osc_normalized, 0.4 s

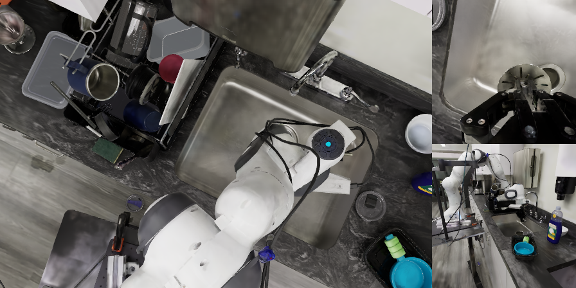R 534 -356 45, 8 -14 -99, -19 97 -15, 15. Camera 307 -116 1304, 14 4 -99, 28 -96 0

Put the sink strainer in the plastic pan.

[-0.172, -0.240, 0.132, 0.039, 0.031, 0.005, 1.00]
